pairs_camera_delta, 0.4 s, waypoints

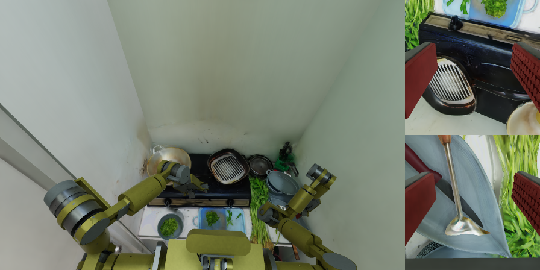R 512 463 1127, -22 73 65, -97 -26 -4, 61. L -14 289 990, 36 48 80, -92 31 23, 60. Camera 1361, 0 -65 -76

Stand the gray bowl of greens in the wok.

R: position x=-6 y=-52 z=+2 rotation rx=+0.6 ry=+5.1 rz=+6.2 grip=+1 | L: position x=+2 y=+1 z=+0 rotation rx=-0.2 ry=+0.2 rz=-0.2 grip=+2
